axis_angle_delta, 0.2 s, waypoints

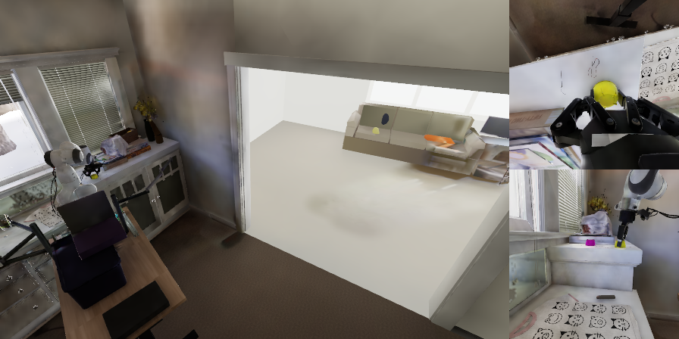R 427 -177 228, 19 0 -98, -7 100 -1, 55. Camera -2008 -5 1477, 63 -58 -52, -68 -73 0

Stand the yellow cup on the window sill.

position: -0.1 0.5 -0.1; rotation: 0.82 -0.57 -0.01 0.9; gripper: 1.5
